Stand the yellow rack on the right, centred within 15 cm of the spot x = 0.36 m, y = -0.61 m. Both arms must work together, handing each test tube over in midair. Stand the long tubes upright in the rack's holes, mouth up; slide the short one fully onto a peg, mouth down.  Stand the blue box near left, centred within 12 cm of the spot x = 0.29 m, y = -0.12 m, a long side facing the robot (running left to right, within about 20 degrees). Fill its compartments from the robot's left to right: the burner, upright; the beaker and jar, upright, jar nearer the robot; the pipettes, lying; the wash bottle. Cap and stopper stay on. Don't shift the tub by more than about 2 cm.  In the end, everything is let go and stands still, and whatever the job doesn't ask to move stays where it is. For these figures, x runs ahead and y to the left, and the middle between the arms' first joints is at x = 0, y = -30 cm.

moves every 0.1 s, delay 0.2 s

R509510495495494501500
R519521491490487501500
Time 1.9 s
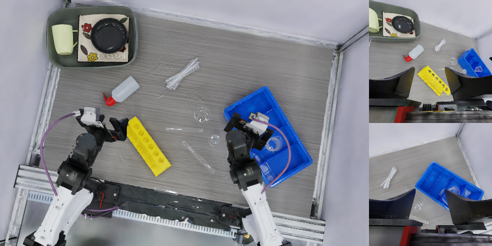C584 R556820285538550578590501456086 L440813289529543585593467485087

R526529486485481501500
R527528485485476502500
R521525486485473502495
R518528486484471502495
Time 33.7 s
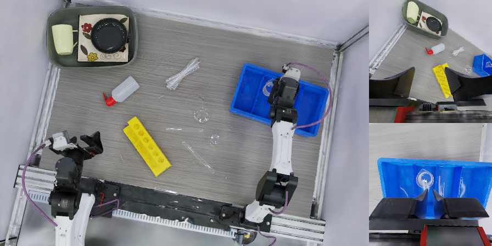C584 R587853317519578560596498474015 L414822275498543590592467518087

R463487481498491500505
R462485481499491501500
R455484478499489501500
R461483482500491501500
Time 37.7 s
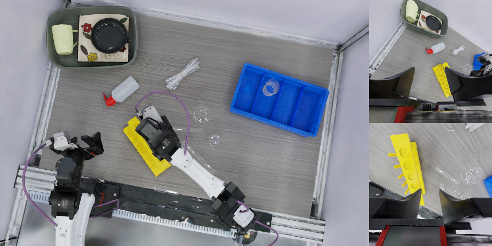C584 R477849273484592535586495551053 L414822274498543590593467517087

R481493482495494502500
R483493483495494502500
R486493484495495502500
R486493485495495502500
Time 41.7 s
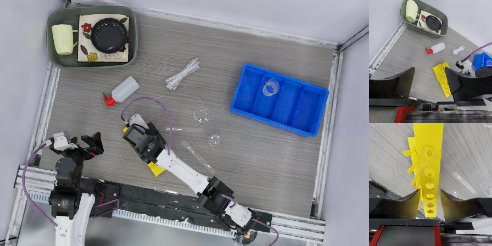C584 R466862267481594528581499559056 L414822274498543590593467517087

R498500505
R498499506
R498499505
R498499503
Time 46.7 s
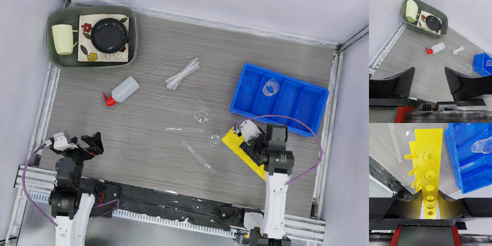C584 R564829260480594527569494572038 L414822274498543590593467517087

R516523503502492505490
R522530504502493505490
R518523507503495505490
R513527509504495505490
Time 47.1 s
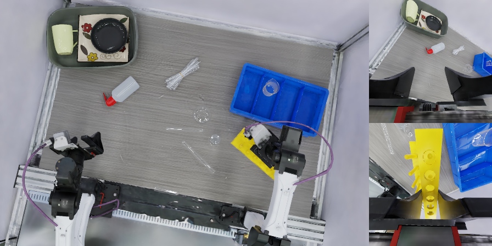C584 R574833258480595526566494574038 L414822274498543590593467517087

R508534508503495505490
R509544505502496506490
R506532505502497506490
R504529507503497506490
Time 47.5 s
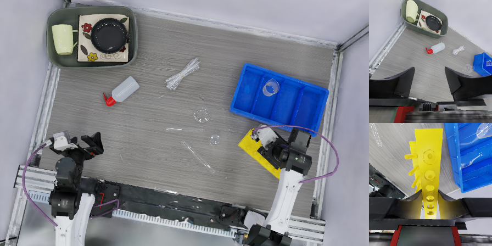C584 R580842257480595525565494575038 L414822274498543590593467517087

R500527507503497506490
R498530504501498507490
R497528502500499507490
R495524504501499507490
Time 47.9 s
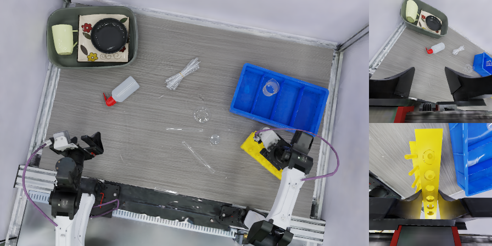C584 R584850257480595524565495576038 L414822274498543590593467517087

R493520504501498507490
R492517503501498507490
R491516503501499507490
R490515502501499507490
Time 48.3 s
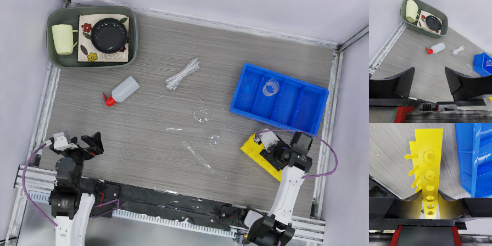C584 R585856256479595523565496576038 L414822274498543590593467517087

R490515501500499507490
R490515501500499507490
R490513501500499507490
R490511501500499507490
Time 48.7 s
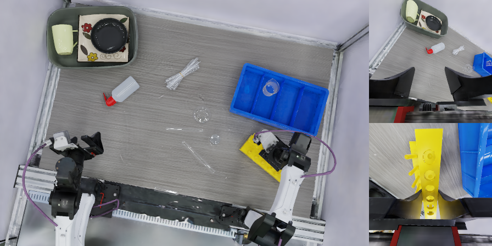C584 R585859256479595522565497576038 L414822274498543590593467517087

R491508502501499507490
R491507502501499507490
R490507502501499507490
R491506501500499507490
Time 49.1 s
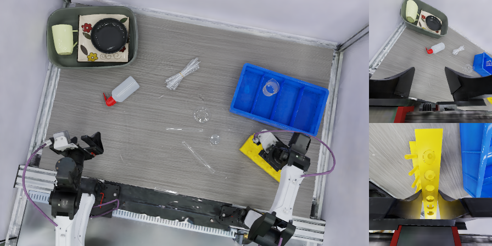C584 R585861256478595522565497576038 L414822274498543590593467517087

R493503501500499505490
R496501500
R498499500
hold
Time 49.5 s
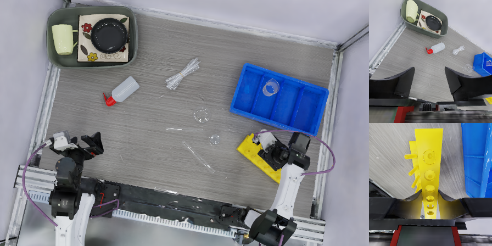C584 R583862256473594522564500577038 L414822274498543590593467517087

hold
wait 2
R500499499500501500516 L513506499495497499500
R500499499500501500516 L527513497490495497500
R501499499500501500515 L536519495486493496500
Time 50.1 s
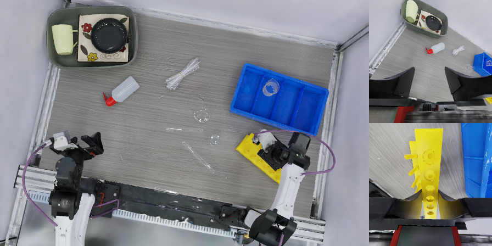C584 R582862256472593522564501577038 L414822274498543590593467518087

R499494497499500500500 L529522495483486496500
R498489495498500500500 L518520497484478498500
R497483494497500501500 L519517497485479497500
R498483497 L510511497490483498500
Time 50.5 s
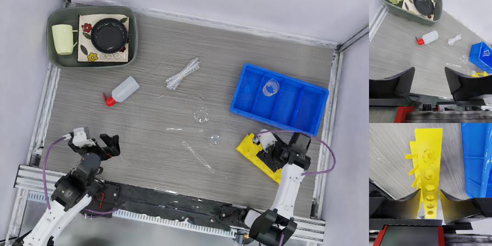C584 R582862256472593522564501577053 L430828273506556583593466516087

R500478499 L512512496490485498500
R500475500500500499500 L516512494489487498500
R500470500 L527513493487489498500
R501475501 L520511495489491499500
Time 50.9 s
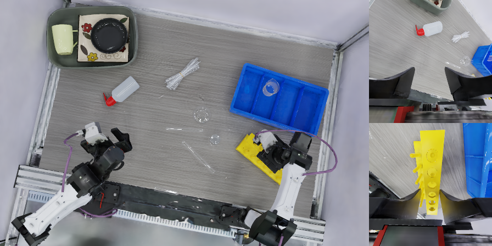C584 R582859255471594520564504577053 L438833272499567574589467531087

R500472500501500499500 L520516493488491500500
R500469500502500499500 L523516490486491498500
R501463503503500498500 L532514488484492497500
R501470502 L524512489486494498500
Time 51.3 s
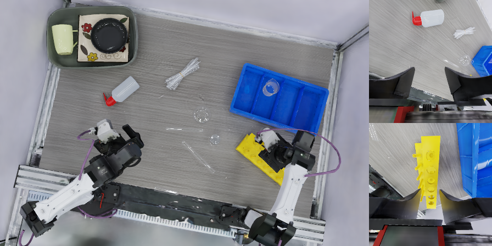C584 R582853256471594521564503577053 L446838272495574567587470540087

R499481499 L523515488485494499492
R498491496 L524514485484494498492
R498494497 L533516486482494498494
R499494499 L523514487485496500500
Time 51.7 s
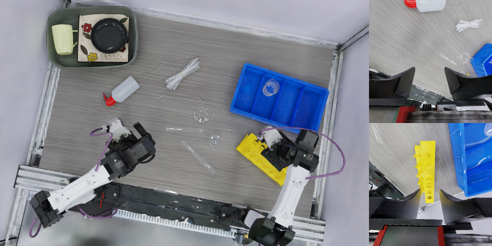C584 R583845257472593523564500577053 L458842271496583556582471549082

R500494500 L522515486485496501494
R500494501 L524514485484495500494
R501495501 L532515486482495500495
R501497501 L535520484480495501491
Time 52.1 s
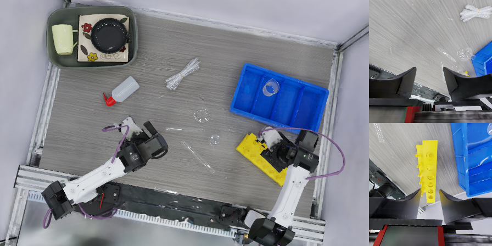C584 R582845256472593522564501577053 L468847269497589545580475555076

L534521483479495502492
L532518482480495501494
L532518483480494502491
L530518483481494502491
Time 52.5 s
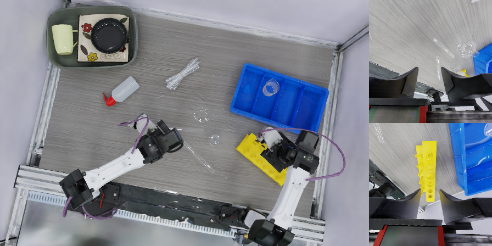C584 R582843256473593523564500577053 L482853268499595530577482561065

L528517485482495503494
L516513485485496504500
L511510486487497504491
L507508486489497504491
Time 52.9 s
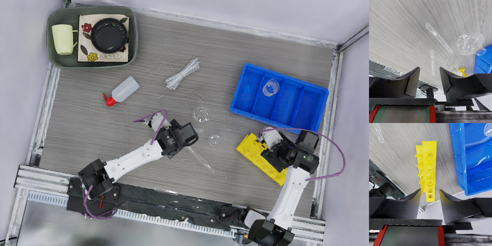C584 R582843256473593523564500577053 L495858267501599517573488567057

L507508487490498504493
L506509488490498505500
L503508488491499506500
L501507489492499506500
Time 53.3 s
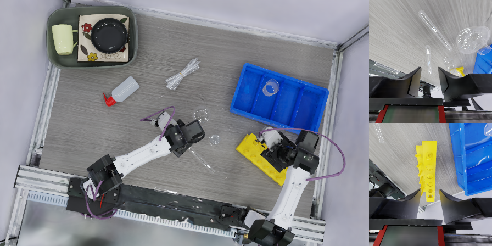C584 R582843256473593523564500577053 L501861267503599510572491569048

L498506488492499506500
L497506488492499506500
L497506488492499506500
L497506489493499506500
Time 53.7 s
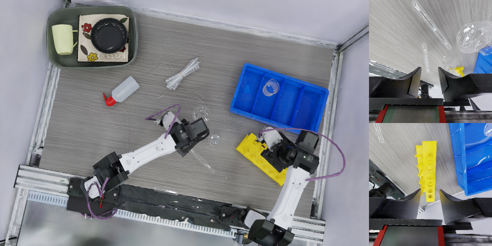C584 R582843256473593523564500577053 L505863267504600506571493570048

L494505489494499506500
L491503489494499507500
L489502489495499507500
L489502489495499507500
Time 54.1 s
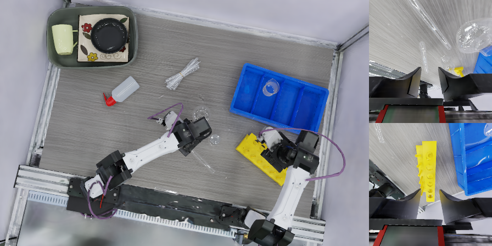C584 R582843256473593523564500577053 L507864267504600505571494570048

L488503489495499507500
L488503489495500507500
L489503490496500506500
L491502492497500505500
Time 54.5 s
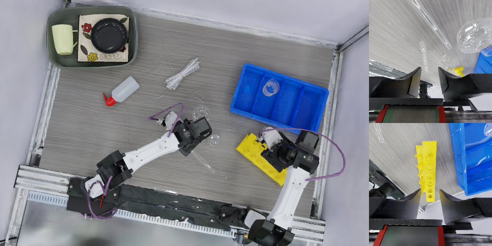C584 R582843256473593523564500577053 L507864266503600503570495571048

L493501495498500503500
L496500497
L498500499
hold
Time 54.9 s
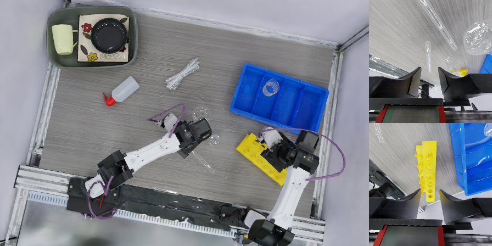C584 R582843256473593523564500577053 L505864264499600501571500571048

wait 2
L505510502501499498500
L509520503502498495500
L506529502501498496500
L502533499500499498500
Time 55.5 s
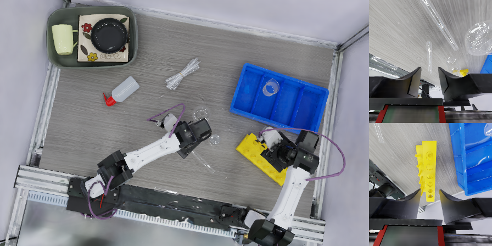C584 R583843256473593523564500577053 L505864264499600500570501571048

L501528499500500499500
L501524499500500500500
L500519499
L499517498
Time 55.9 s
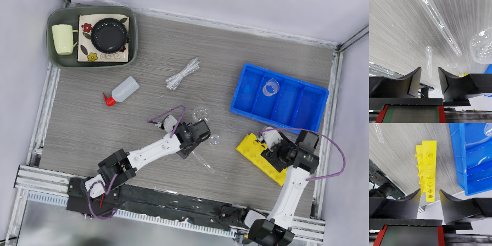C584 R583844256473593523564500577053 L505872264500600500570500572048

L497516498
L497517498499500501500
L496517497
L497517497
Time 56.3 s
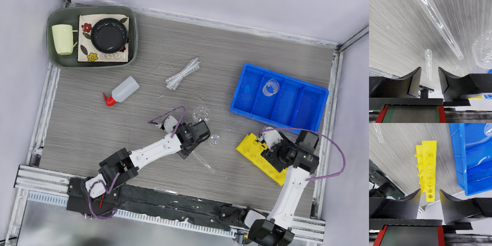C584 R583844256473593523564500577053 L505875264500600500570500572048

L496517497
L497513498
L497511498
L497509498
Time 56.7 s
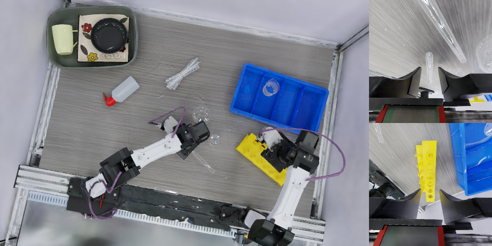C584 R583844256473593523564500577053 L505878263500600500569501572048

L497508498
L496508498
L496507498
L497507498
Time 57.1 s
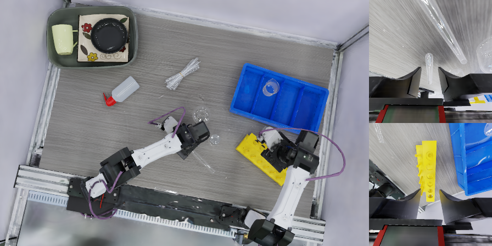C584 R583844256473593523564500577053 L505878263500600500569500572048

L498504499
L500502500
hold
hold
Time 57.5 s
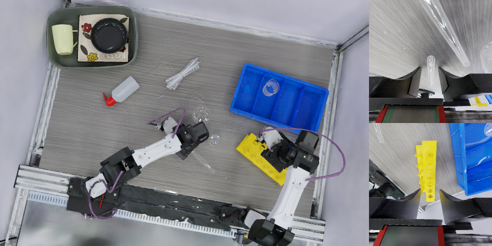C584 R583844256473593523564500577053 L504880263499600499569501572048

hold
hold
L499500500500500501460
L500500500500500501460
L500500500500500501464
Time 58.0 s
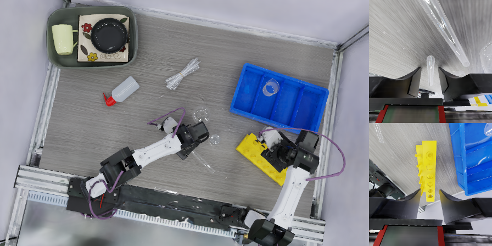C584 R583844256473593523564500577053 L504880263499600499569501572042

L501499500500500500483
L501499500500500500483
L501499500500500500483
L502484498498501499490
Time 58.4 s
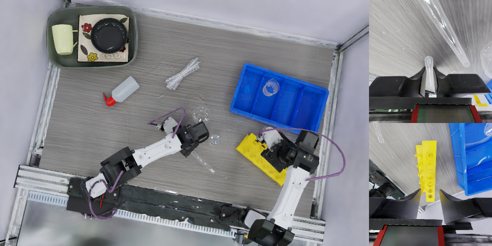C584 R583844256473593523564500577053 L504880263499600499569501572018

L503469496495501498490
L503467496495501497490
R484497499503505506500 L507458501492500491490
R469495498506510512500 L508454505489499486490
R455493497510515518500 L511447510486499481490
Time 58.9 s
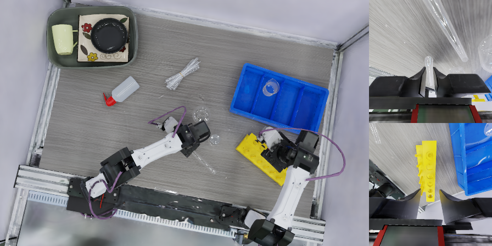C584 R583844256473593523564500576053 L505876262500600496569503572018

R445491497513517522500 L514442515485498477490
R442489500514518524500 L514440513485499475490
R442489503515518526500 L515440509485499474490
R443491505514518526500 L515439507484500473490
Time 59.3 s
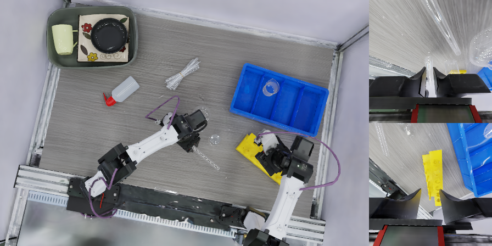C584 R575842254468590531572503569053 L507870264509598484567506574018

R443490505514518527500 L516437508485499472490
R444488507515519527500 L516436510486499472490
R446486508515519527500 L515439511486499473490
R448484510515519527500 L515441511487499474490
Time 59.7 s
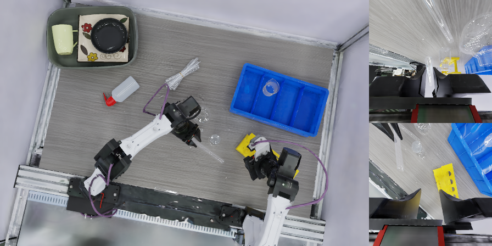C584 R558840252458576549583511555053 L511859269530590469564505577018

R451482512515519527500 L514444512487499474490
R455481514515520527500 L510459507490500480490
R460480517514522526500 L506472503493501486490
R476482518511519519500 L503482500496502491490
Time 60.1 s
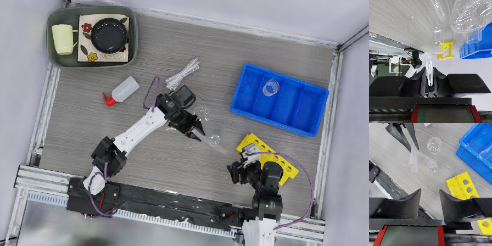C584 R542838250451559564586523545053 L515846273548578461562502579018

R482477523511519518500 L503484500498502492490
R488477525511519517500 L503485501499502493490
R488478523512518516500 L503484502499501493490
R489477521512515515500 L502486503500501494490
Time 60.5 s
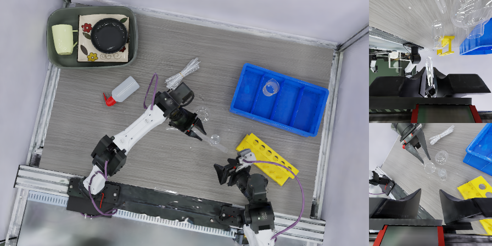C584 R532833252451545575587534536053 L515844273552574457562503579018

R496477522511514513500 L500491502500500496490
R499478521510512511500 L499495501
R499481518509510509500 L499498500
R497485515508507508500
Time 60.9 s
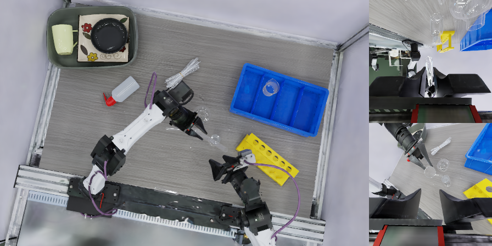C584 R528829255455535582586542529053 L516841273555571456563501578018

R497486514507506508500
R497487514507506507500
R497488512507505507500
R497490510506504505500
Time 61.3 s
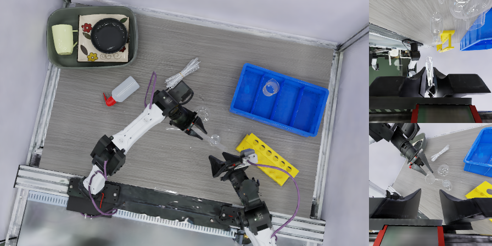C584 R528825258459529586585546525053 L516841273555571455563501578018

R498492508506503504500
R499494507505503503500
R498495506505502503500
R499495506505502503500 L500498500
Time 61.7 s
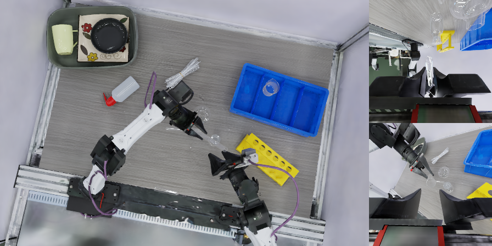C584 R527824259460527588584548524053 L516841273555571455563501578018

R498495506505501502500 L500497500
R499495505504501502500 L500497500
R499494504504501502500 L500497500
R499495503503501501500
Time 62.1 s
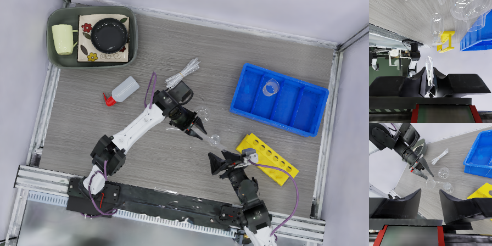C584 R527824260461526588584549523053 L516841273555571455563501578018

R499498501
hold
hold
hold
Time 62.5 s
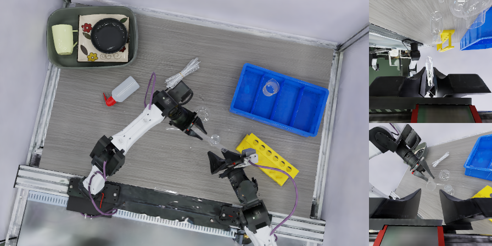C584 R527823260461522589584549524053 L516840273555570456563500578018

hold
R497500508501500501500
R495498515502500502500
R494498517
R494501517
